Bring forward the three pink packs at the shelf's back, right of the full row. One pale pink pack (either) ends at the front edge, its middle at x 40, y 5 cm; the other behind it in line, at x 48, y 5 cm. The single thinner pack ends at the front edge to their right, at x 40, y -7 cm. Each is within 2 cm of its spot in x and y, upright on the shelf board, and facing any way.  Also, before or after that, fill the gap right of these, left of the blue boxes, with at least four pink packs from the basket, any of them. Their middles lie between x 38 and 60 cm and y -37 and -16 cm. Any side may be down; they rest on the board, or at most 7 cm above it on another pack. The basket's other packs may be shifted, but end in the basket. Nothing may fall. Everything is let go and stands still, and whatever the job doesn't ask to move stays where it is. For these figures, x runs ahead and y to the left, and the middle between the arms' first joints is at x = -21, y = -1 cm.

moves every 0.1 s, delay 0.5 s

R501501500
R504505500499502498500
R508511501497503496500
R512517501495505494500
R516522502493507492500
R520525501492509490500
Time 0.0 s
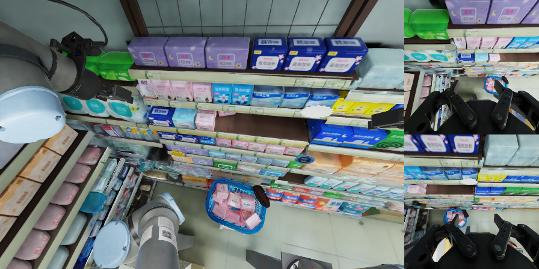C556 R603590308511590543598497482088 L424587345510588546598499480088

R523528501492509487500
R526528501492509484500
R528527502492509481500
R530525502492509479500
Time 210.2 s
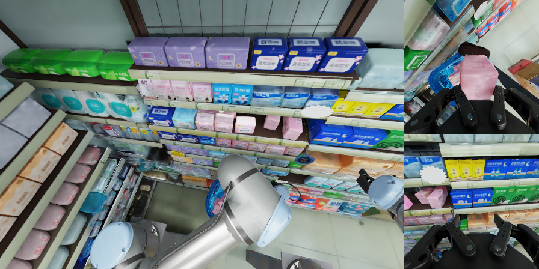C556 R641656304526542587596500471087 L566774306496599514563513423063

L479385532522486477490
L474394525520486479490
L471408518517488481490
L473425512514490484490
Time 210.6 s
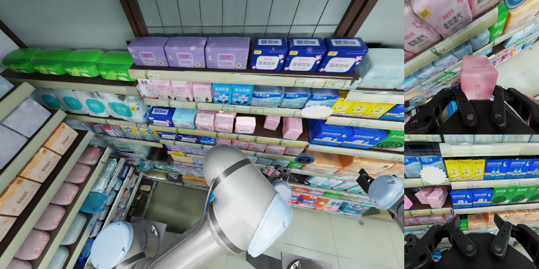C556 R641656304526542587596500471087 L572733328518586548578517440063

L477444507510492488490
L485466504506495493490
L492485502502498497490
L497497501
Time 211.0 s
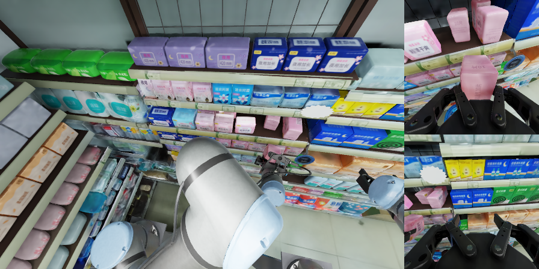C556 R641656304526542587596500471087 L565692339529562573591506458063

hold
hold
hold
L505501508502500499490
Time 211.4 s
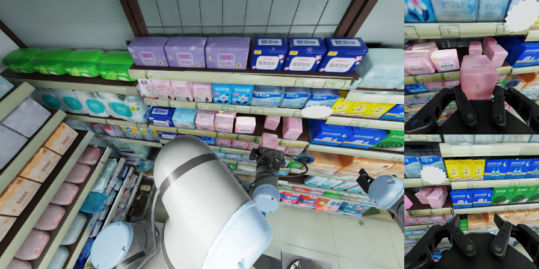C556 R641656304526542587596500471087 L558673341530549582594498467063

L518502523506500498490
L533505541511501497490
L537509551514501497490
L532512548514500497490
L519510534510500498490
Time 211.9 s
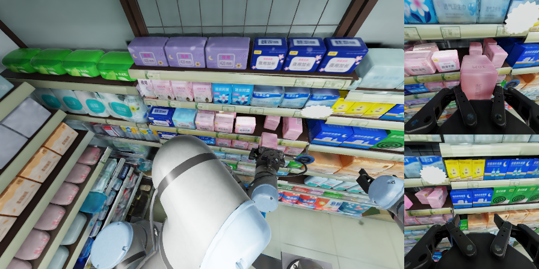C556 R641656304526542587596500471087 L557672341530549582594497467063

L508506515505500499490
L501503504
hold
hold
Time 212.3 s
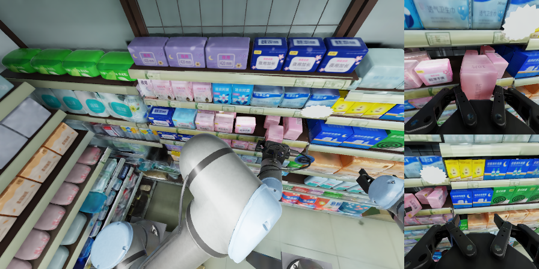C556 R641656304526542587596500471087 L569674355533536587594498465063

hold
hold
hold
L501501505
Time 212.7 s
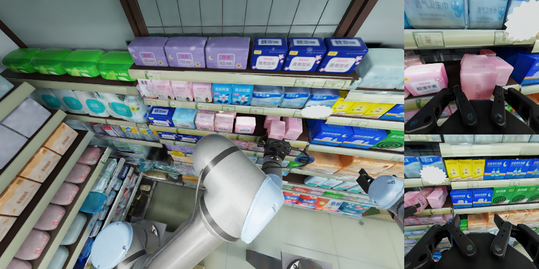C556 R641656304526542587596500471087 L572676362534529590594499465064

L502502511
L503504516
L502504516
L502504514
L502503512
L502503510
L501503509
L501503509
L501503509
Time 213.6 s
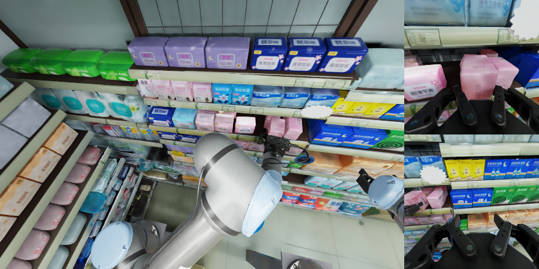C556 R641656304526542587596500471087 L573677367534529590594499465064

L501503508
L500503507
L500502506
L500502506
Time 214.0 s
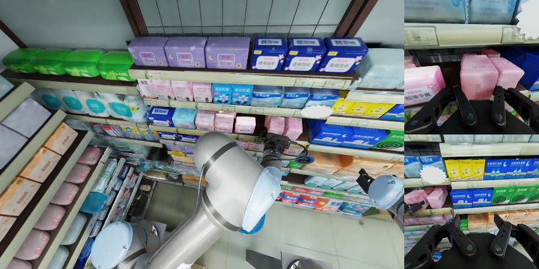C556 R641656304526542587596500471087 L574677370534529590594499465064

L501502506
L501502505
L500502505
L500502504
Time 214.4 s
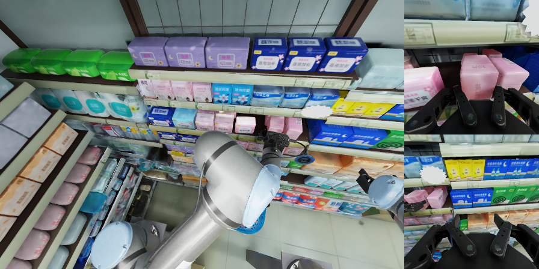C556 R641656304526542587596500471087 L574678372534529590594499465064

L500502504
L500501503
L500501504
L500501504
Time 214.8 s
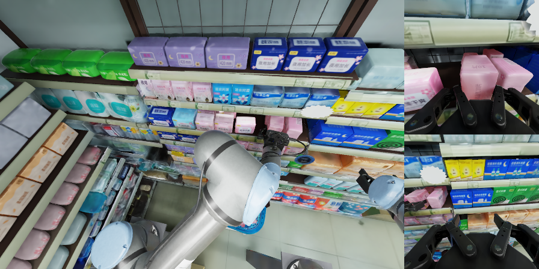C556 R641656304526542587596500471087 L575679374534529590594499465064

L500502504
L500502503
L500502504
L500501504
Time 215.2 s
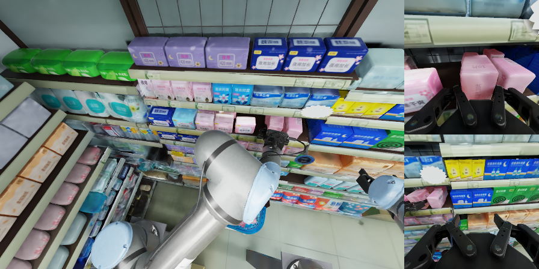C556 R641656304526542587596500471087 L575679375534529590594499465064

L500501504
L500501503
L500502503
L499501502
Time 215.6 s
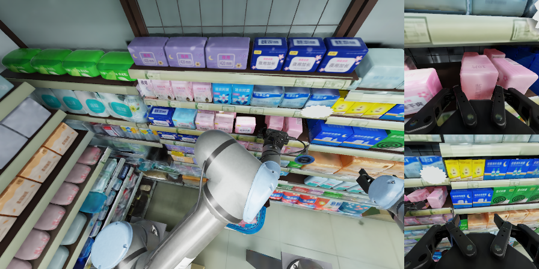C556 R641656304526542587596500471087 L575679376534529590594499465064

hold
hold
hold
hold
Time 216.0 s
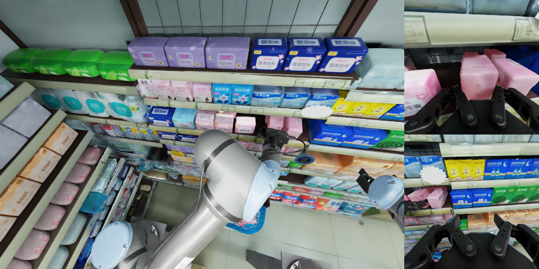C556 R641656304526542587596500471087 L575679377534529590594499465064

hold
hold
L500499500500500500517
L500500500500500500517
L500500500500500500517
L500500500500500500513
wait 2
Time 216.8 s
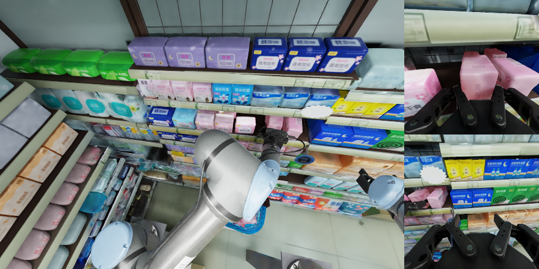C556 R641656304526542587596500471087 L575680377533529590594499465064

hold
hold
hold
hold
